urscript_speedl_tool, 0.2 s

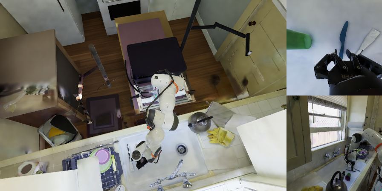R -50 1693 47, 1 100 2, -81 2 -58, 45. Camera 1552, 0 93 36, 100 0 0

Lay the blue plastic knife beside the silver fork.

speedl(in_tool([0.000, 0.000, 0.021, 0.00, 0.00, 0.00]), a=5)
rq_move(126)
